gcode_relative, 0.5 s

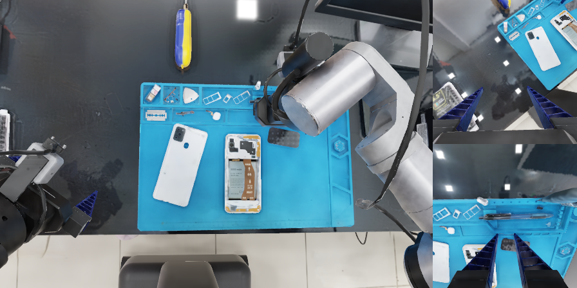R 424 -188 16, 9 0 -100, 2 -100 0, 36. L 301 202 83, 42 -31 -85, -58 -81 0, 103. Camera 301 11 693, 10 -11 -99, 1 -99 11

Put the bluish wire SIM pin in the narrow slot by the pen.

T1 G91 G1 X-20.2 Y-1.2 Z16.7 A0.5 B-11.2 C-0.2 S37.4
T2 G91 G1 X0.0 Y0.0 Z0.0 A0.0 B0.0 C0.0 S103.1
